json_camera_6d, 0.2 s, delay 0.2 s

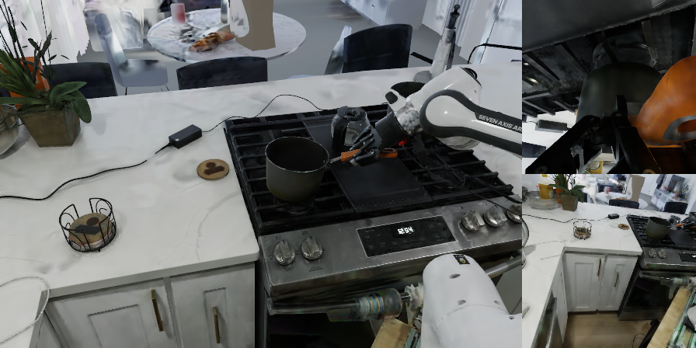R 229 -35 1075, -68 53 50, -12 60 -79, 26. Camera 767, 1 -79 -62
{"arm": {"position": [0.229, -0.035, 1.075], "rotation": [0.721, 0.598, 0.350, -0.116, 0.603, -0.789], "gripper": 0.026}}

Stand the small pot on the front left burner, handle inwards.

{"arm": {"position": [0.229, -0.036, 1.072], "rotation": [0.722, 0.595, 0.352, -0.115, 0.605, -0.788], "gripper": 0.066}}
